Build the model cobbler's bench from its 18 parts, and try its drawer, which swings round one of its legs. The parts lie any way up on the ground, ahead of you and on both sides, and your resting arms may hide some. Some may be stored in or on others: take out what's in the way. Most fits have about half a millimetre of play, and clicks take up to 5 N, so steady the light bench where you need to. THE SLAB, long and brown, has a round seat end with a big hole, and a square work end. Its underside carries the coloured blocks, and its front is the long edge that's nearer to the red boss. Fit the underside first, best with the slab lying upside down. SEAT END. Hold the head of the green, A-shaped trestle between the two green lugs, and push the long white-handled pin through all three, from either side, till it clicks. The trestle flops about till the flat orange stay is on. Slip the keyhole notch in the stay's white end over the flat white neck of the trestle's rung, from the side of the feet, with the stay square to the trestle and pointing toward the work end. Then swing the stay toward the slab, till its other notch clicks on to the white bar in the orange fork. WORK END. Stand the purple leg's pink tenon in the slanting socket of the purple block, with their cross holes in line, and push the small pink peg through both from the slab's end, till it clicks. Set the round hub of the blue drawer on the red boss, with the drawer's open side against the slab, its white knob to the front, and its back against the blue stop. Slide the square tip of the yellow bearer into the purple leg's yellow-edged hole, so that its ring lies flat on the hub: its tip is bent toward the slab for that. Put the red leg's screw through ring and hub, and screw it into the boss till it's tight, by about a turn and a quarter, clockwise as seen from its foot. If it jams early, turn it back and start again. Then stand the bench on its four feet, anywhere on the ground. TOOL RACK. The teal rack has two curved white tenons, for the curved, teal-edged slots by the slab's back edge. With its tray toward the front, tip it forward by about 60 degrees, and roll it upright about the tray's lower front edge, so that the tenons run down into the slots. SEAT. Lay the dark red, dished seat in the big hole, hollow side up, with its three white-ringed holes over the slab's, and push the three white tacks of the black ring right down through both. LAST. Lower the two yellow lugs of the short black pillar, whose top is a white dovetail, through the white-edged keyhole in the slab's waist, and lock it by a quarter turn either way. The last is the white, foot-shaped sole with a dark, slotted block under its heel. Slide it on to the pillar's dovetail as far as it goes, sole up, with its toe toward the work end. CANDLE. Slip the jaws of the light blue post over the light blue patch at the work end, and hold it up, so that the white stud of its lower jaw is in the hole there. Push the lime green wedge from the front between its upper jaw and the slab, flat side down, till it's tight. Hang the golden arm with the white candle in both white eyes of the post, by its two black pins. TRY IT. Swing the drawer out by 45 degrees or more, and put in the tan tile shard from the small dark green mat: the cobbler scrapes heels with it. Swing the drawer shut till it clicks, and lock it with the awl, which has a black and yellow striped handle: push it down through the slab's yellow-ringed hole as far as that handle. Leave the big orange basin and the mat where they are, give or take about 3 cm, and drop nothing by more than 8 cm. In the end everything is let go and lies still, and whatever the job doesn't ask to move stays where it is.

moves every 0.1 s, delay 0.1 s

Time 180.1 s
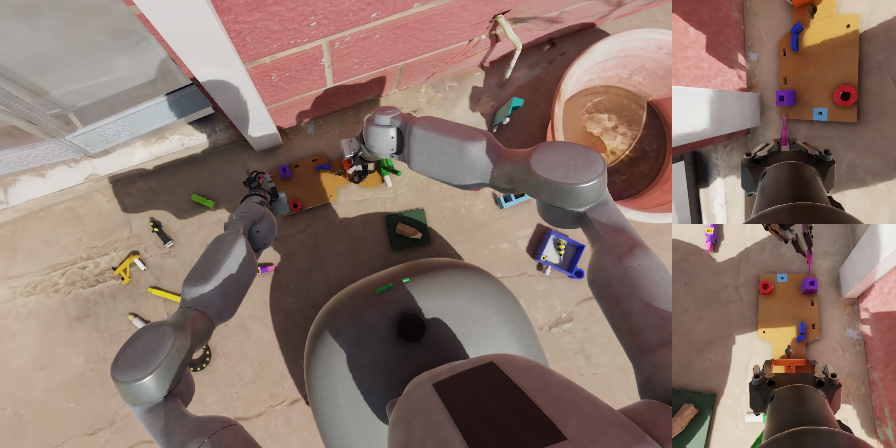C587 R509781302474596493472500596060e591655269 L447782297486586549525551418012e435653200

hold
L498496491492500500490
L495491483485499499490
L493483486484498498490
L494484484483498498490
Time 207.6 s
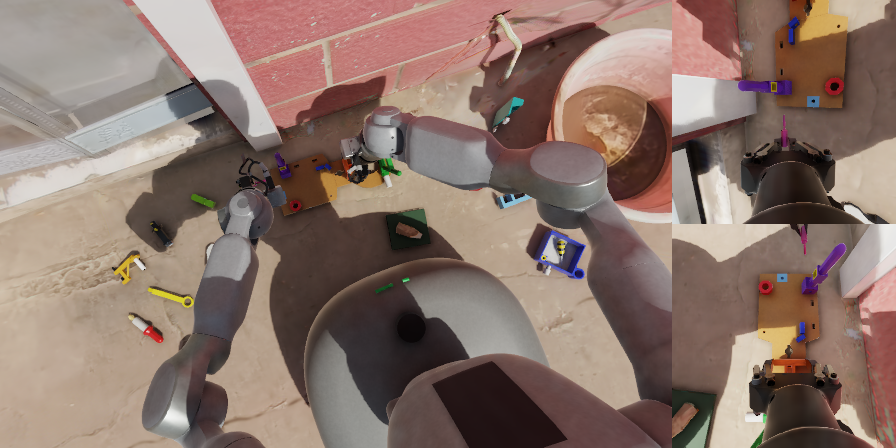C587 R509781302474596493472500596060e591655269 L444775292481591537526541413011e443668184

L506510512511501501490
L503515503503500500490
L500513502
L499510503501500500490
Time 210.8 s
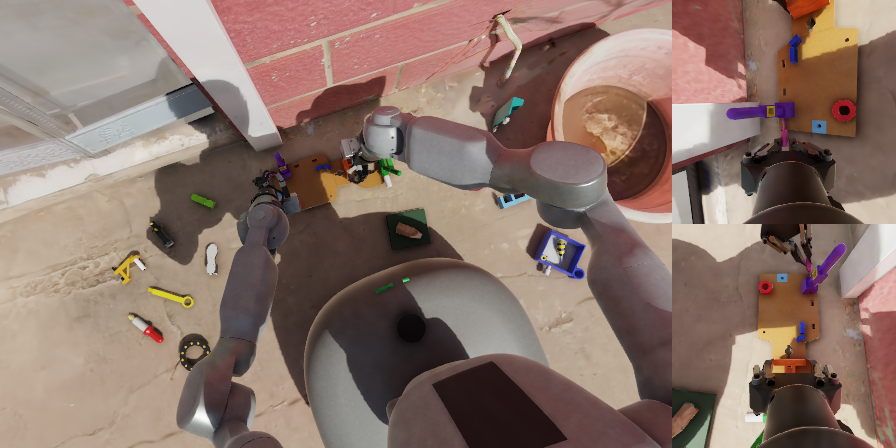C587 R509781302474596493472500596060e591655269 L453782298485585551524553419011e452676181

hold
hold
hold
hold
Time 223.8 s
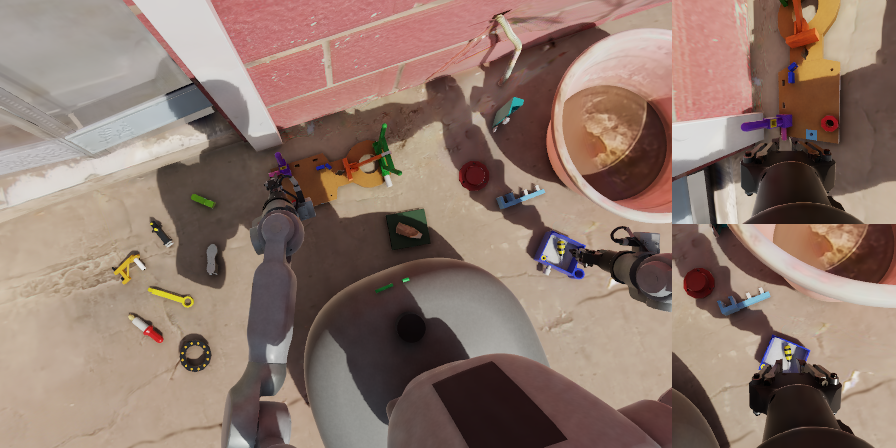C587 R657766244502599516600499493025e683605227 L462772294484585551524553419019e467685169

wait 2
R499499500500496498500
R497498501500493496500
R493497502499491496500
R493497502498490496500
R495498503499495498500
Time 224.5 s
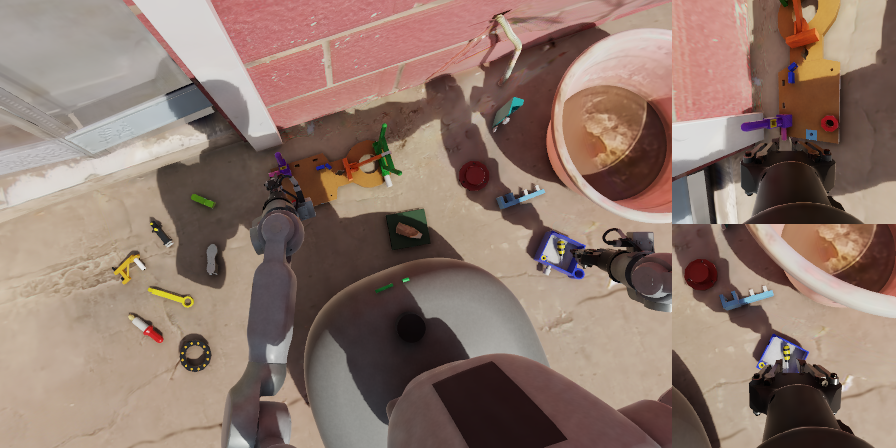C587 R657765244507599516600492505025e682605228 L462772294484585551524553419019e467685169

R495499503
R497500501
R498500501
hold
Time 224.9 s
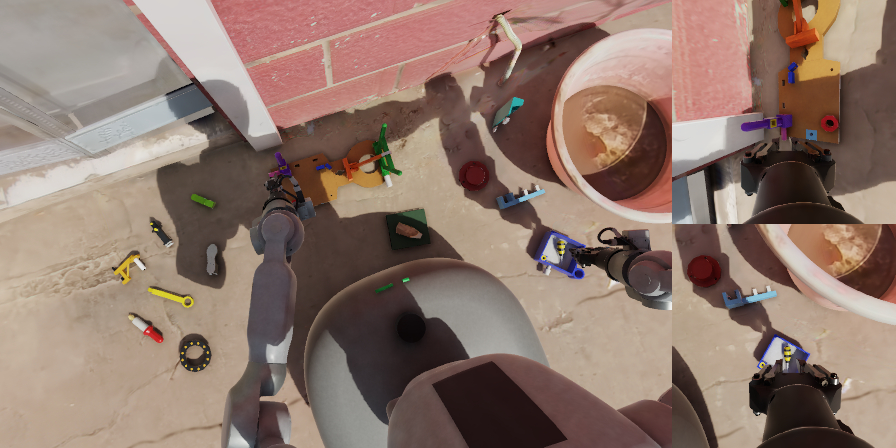C587 R657764245507598516600492505025e681605231 L462772294484585551524553419019e467685169

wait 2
R500515503
R501529505
R502524506500496498500
R501521508500497498500
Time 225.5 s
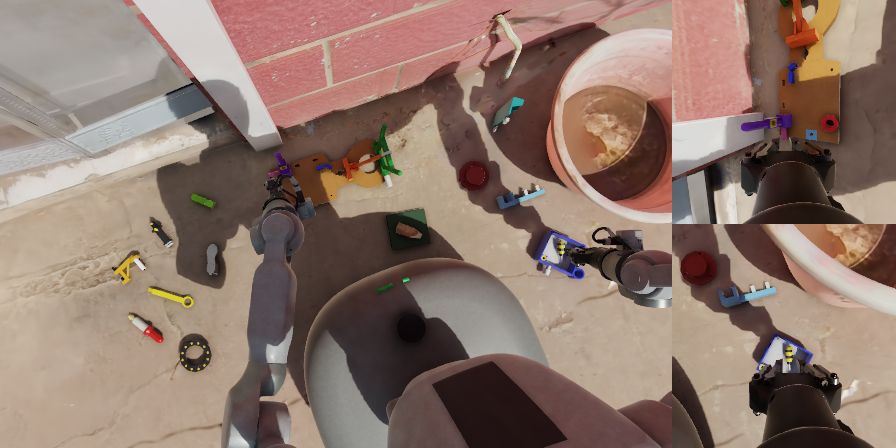C587 R656771245506599516600493504025e675609244 L462772294484585551524553419019e467685169

R502525507
R502524509e487522513
R501519508e491518507
R502513507
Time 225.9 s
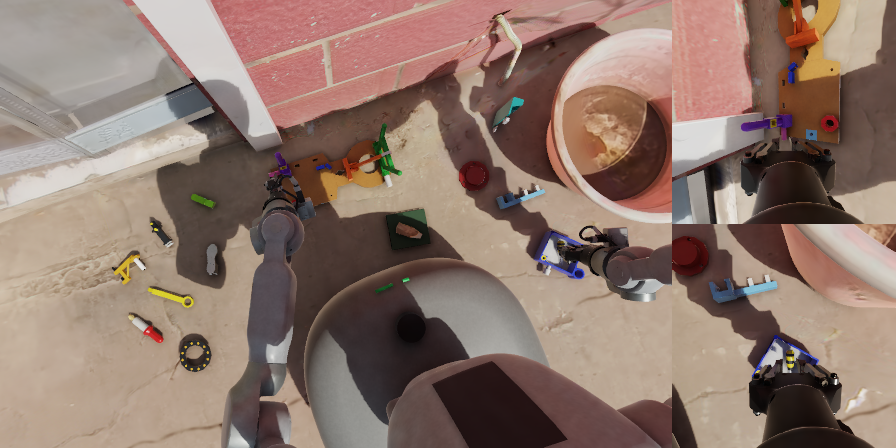C587 R657780246507599515599492506025e668617251 L462772294484585551524553419019e467685169

R501510506
R502505504501500500475
R501502503501500500475
R502500502501500500485
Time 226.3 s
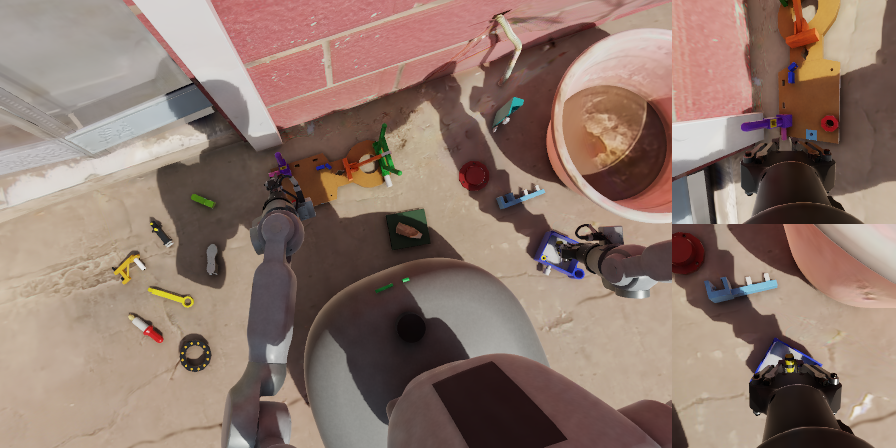C587 R657783247507599516599492506016e667620253 L462772294484585551524553419019e467685169

R502500502500500500485
R502500502500500500485
R502496502
R502491502
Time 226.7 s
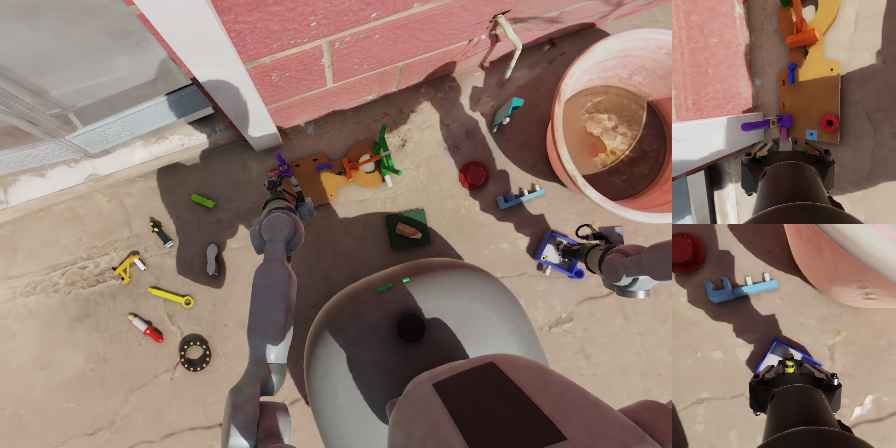C587 R657783248507599516599492506016e667620252 L462772294484585551524553419019e467685169

R501480499
R500472497
R501468496
R501468494e531473452
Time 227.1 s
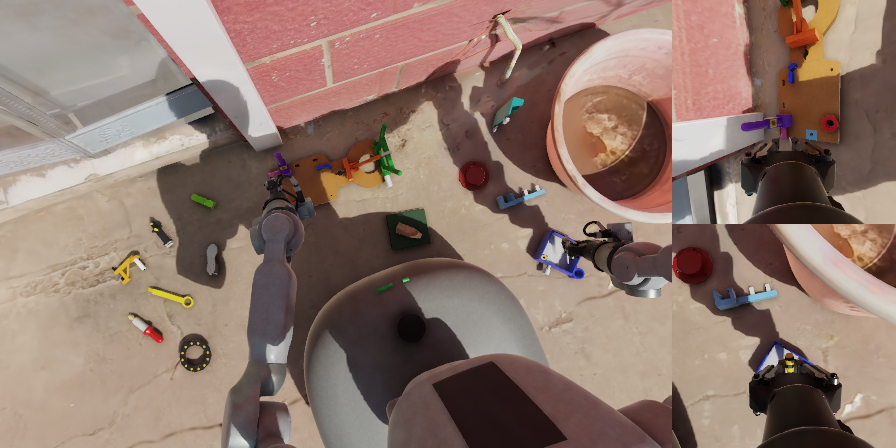C587 R657774249507598516599492507016e672613247 L462772294484585551524553419019e467685169

R501481494e521486464
R500494496
hold
hold
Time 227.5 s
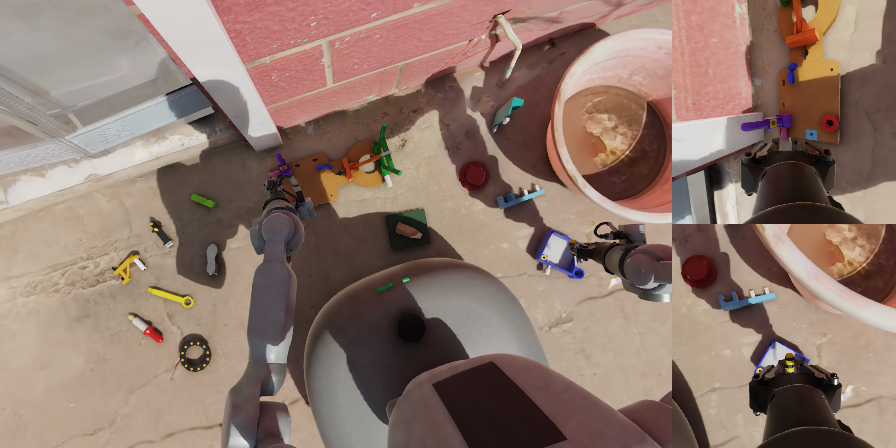C587 R658768248507598516599492506016e678607237 L462772294484585551524553419019e467685169

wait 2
R485501504500503501490
R471502510501506501490
R465501513501505502490
R464502512500505503490
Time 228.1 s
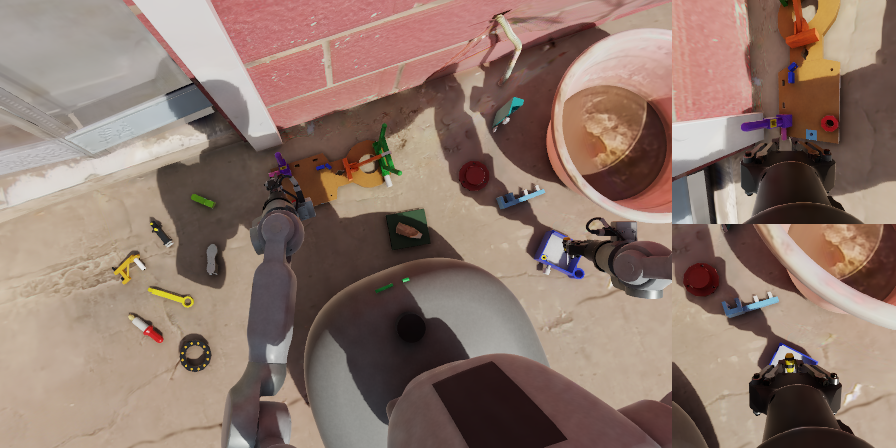C587 R650768251507598516600493499016e675609243 L462772294484585551524553419019e467685169

R465502512501506502490
R466502513501505502490
R464502512500505503490e490511512
R465502513501506502490e490512511
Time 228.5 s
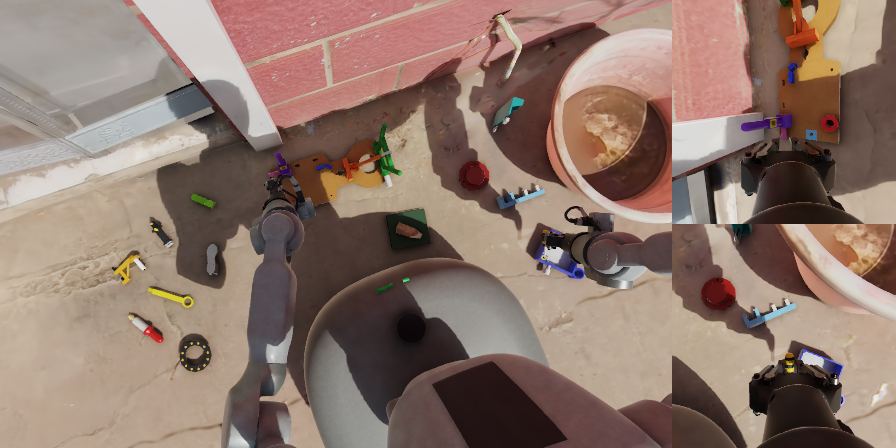C587 R638769255506599516599495489016e670613250 L462772294484585551524553419019e467685169

R466501513501505502490
R467502512501504503490
R472503510501504502490
R477503508501504501490
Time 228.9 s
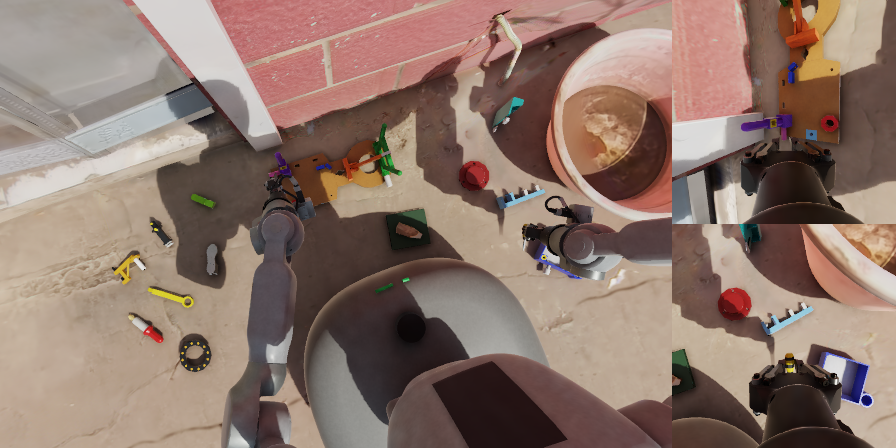C587 R627770259505599516598498482016e667616254 L462772294484585551524553419019e467685169

R481502508501503501490
R490501505
R497505504
R500509502
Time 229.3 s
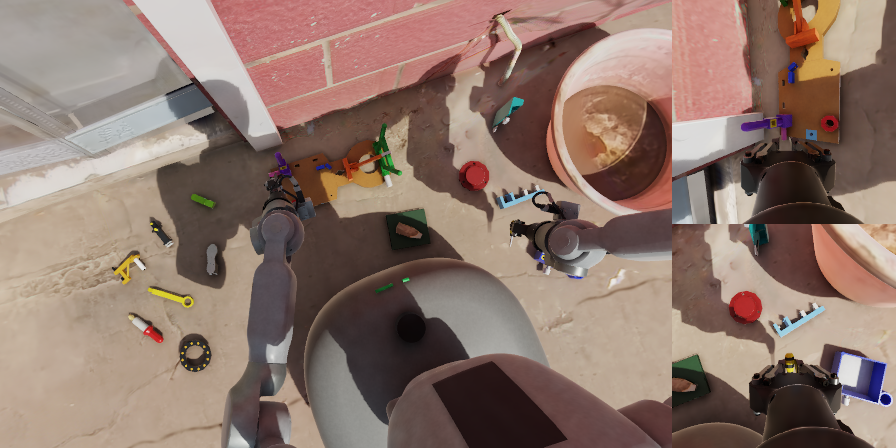C587 R620771261504598517598499478016e663619257 L462772294484585551524553419019e467685169

R500510502
R499509502e498508500
R500508503e499507499
R499507503
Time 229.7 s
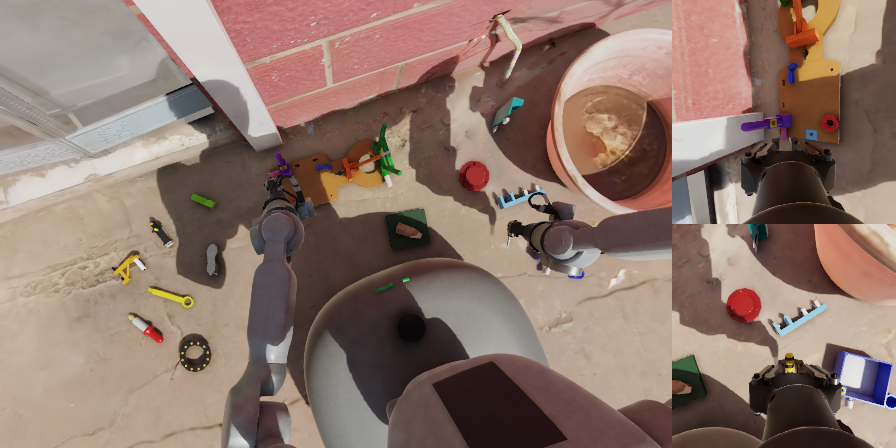C587 R620774261505598517598499478016e662622258 L462772294484585551524553419019e467685169

R499507503
R499505502
R501503502
R501501502
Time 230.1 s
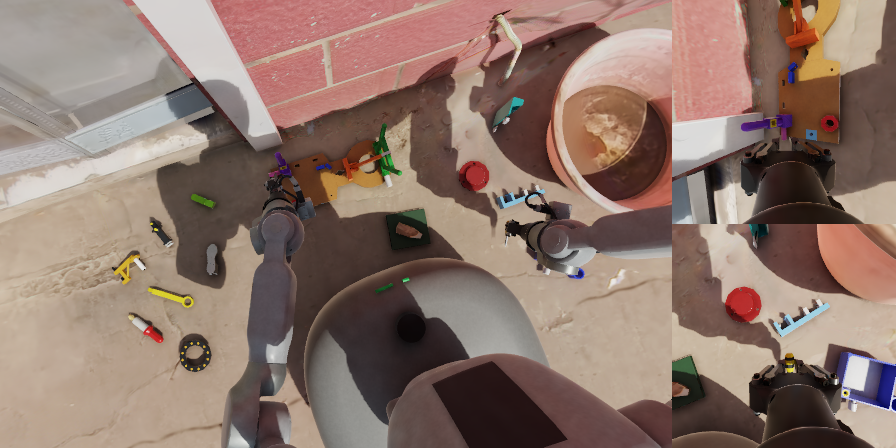C587 R619776261505598517598499479016e661624258 L462772294484585551524553419019e467685169

hold
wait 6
R500506500
R500511501501501500490
R500512501
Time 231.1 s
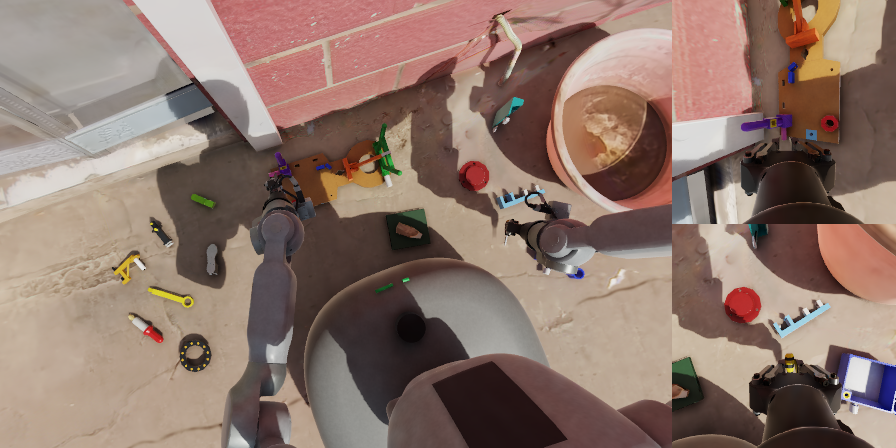C587 R620778262505598517598499478016e660625259 L462772294484585551524553419019e467685169

R499509500
R500507501
R500507500
R500508500
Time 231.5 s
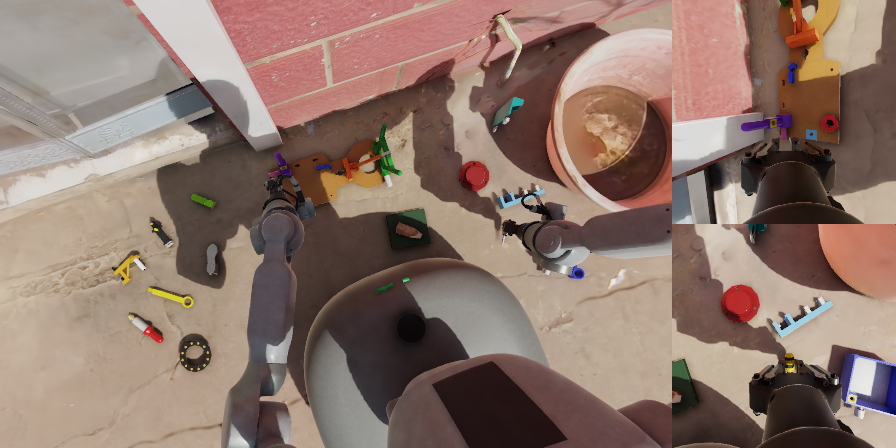C587 R620782262505598518597499478016e658628259 L462772294484585551524553419019e467685169

R500507500
R500507501
R500504500
hold
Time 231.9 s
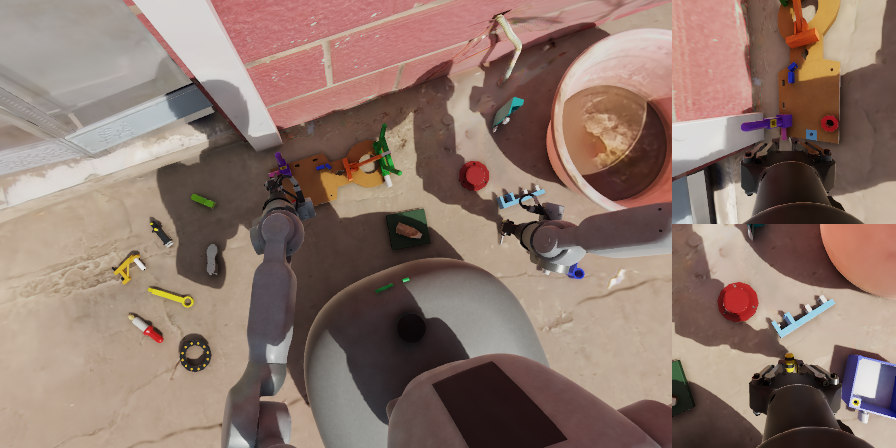C587 R620784262505598518597499478016e657630260 L462772294484585551524553419019e467685169

hold
hold
R500500500501501500515
R500500500501501500515
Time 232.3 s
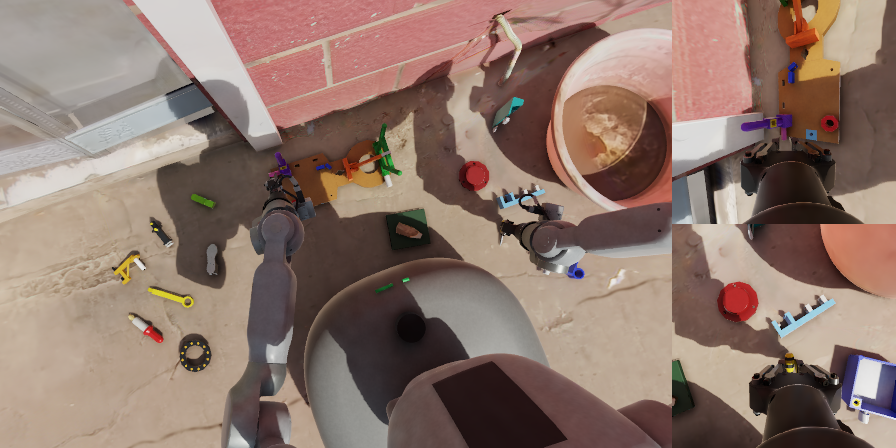C587 R620784262505598519597499477017e657630260 L462772294484585551524553419019e467685169

R499500498500500500513
R499500499500500500505
hold
hold
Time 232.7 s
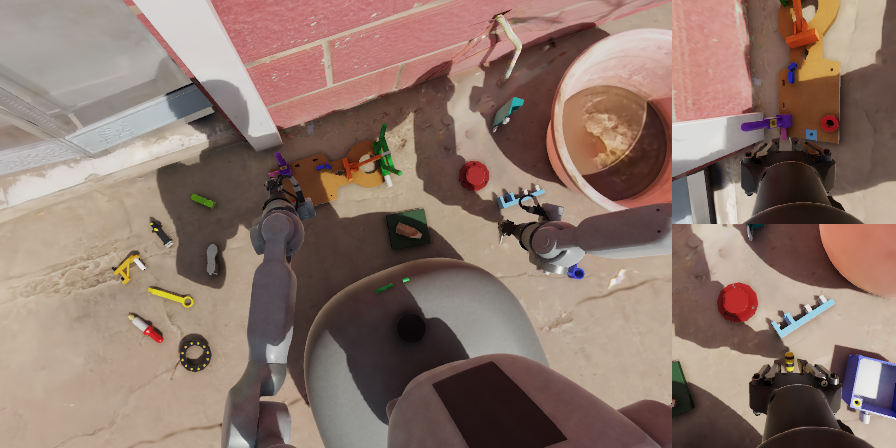C587 R620784262505598519597499477030e658629259 L462772294484585551524553419019e467685169

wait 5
R500488498
R499476495
R509466491498503500500
R519462485496505500500
R529471484494508500500e535472467
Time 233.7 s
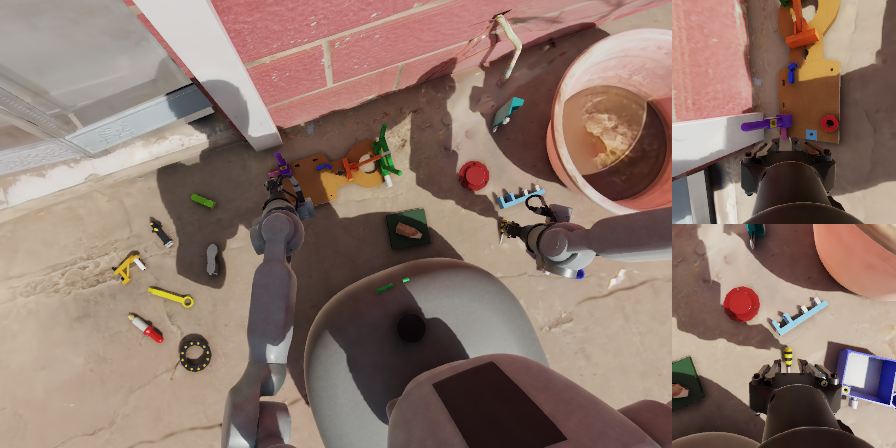C587 R621774260505598517597499476030e662623256 L462772294484585551524553419019e467685169

R534482483493509500500e531479466
R534488489495510499500
R523492494497507499500
R518493495497505500495
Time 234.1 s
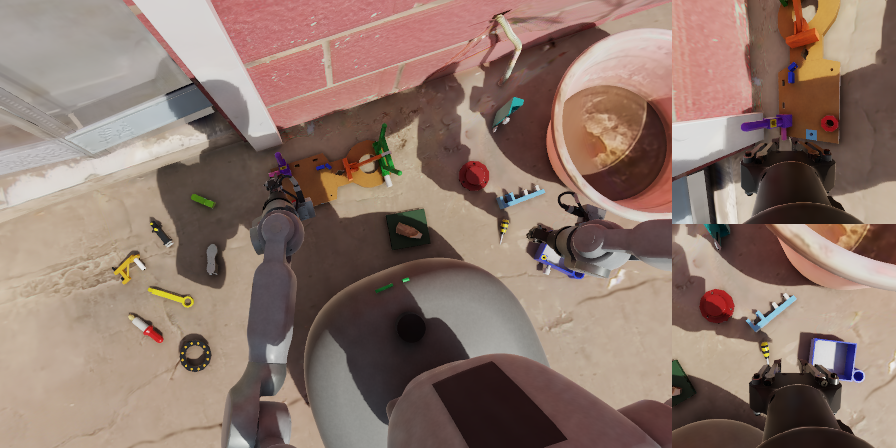C587 R632768253507599508594496465030e673614246 L462772294484585551524553419019e467685169

R517493495497505500495
R518493496498505500500
R515495496498504500500
R513496497498503500500
